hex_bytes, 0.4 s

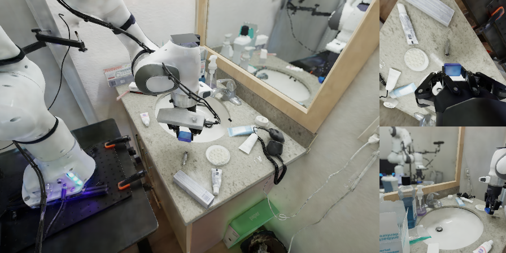R -8 510 468, 1 100 0, -97 1 23, 52. Camera 572, 1 70 71, 100 -2 0

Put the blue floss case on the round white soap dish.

8077E47FB800800800DE3
